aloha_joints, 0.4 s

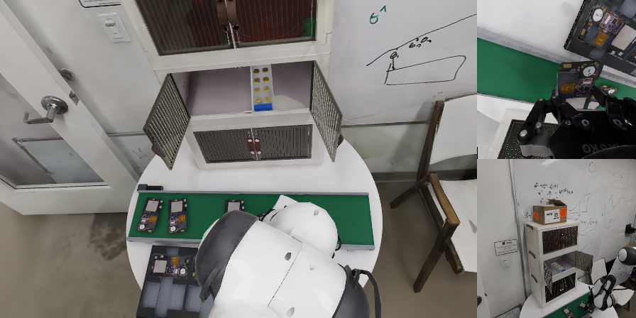R joints -34 54 15 -125 -27 191 -24, 541 -75 115, 31 16 -94, -42 91 2, 68. Camera 166 -185 1166, 50 20 -84, 14 -98 -15
[-0.599, 0.941, 0.260, -2.188, -0.476, 3.337, -0.417, 0.78]

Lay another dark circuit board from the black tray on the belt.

[-0.455, 1.114, 0.174, -1.874, -0.250, 3.289, -0.201, 0.46]
